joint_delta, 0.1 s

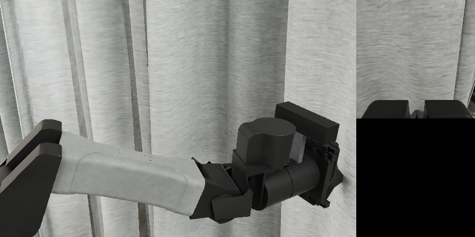R joints -36 132 111 19 -19 0, 581 -358 245, 95 -30 -3, -30 -95 -2, 0. Camera -36 -528 624, 70 58 -42, 64 -77 0

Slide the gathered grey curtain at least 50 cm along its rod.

R492431388548501500541
